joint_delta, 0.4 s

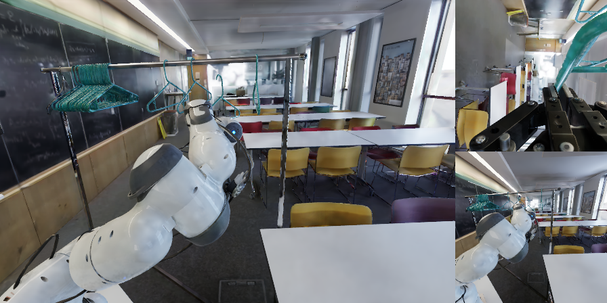R joints -66 57 102 -114 24 175 8, 698 227 575, 55 83 -8, 3 8 100, 9. Camera -49 -525 772, 71 64 -31, 66 -75 -3

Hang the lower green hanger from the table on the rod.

R527397515618532460603492
